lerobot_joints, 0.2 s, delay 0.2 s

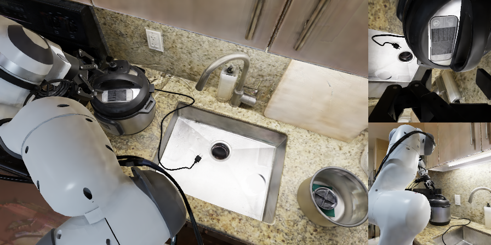R joints 17 15 35 -89 -38 94 132, 517 365 486, 33 -37 -87, 93 31 22, 58. Camera 142 -7 1114, 44 11 -89, 26 -97 0
{"j1.pos": 16.7, "j2.pos": 15.2, "j3.pos": 34.8, "j4.pos": -88.8, "j5.pos": -37.6, "j6.pos": 94.4, "j7.pos": 132.2, "grip.pos": 69}

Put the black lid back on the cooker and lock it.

{"done": true}
